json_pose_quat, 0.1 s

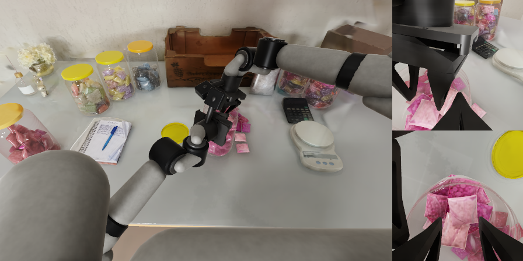R 540 -9 178, -12 24 -96, 83 55 4, 40. L 492 -27 200, 76 -61 -23, -63 -78 0, 0. Base. Camera 65 60 586, 69 0 -72, 1 -100 0
{"right": {"position": [0.540, -0.009, 0.178], "rotation": [0.108, -0.465, -0.875, -0.080], "gripper": 0.040}, "left": {"position": [0.492, -0.027, 0.200], "rotation": [0.206, 0.739, -0.263, 0.586], "gripper": 0.000}, "base": [0.000, 0.000, 0.000]}

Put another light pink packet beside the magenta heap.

{"right": {"position": [0.541, -0.009, 0.180], "rotation": [0.108, -0.465, -0.875, -0.082], "gripper": 0.041}, "left": {"position": [0.490, -0.025, 0.189], "rotation": [0.205, 0.750, -0.265, 0.570]}}
